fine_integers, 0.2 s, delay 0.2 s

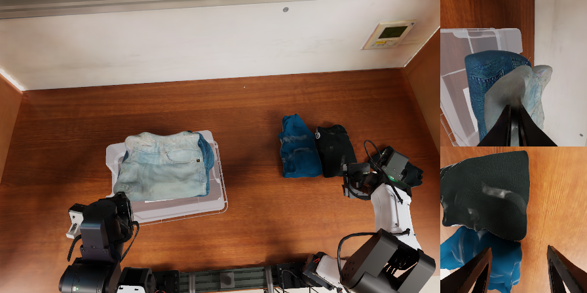R 282 -398 96, 43 3 -90, -90 -2 -43, 55. L 219 260 279, 75 13 -64, 65 -4 76, 9. Camera 59 13 955, 38 -1 -92, -6 -100 -1
28191,-39782,9583,-19897,19399,-4214,5511,21870,25996,27886,17318,17666,9330,903

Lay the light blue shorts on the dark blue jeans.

28195,-39758,9580,-19914,19378,-4216,5478,22036,26159,24366,17768,18276,8241,0
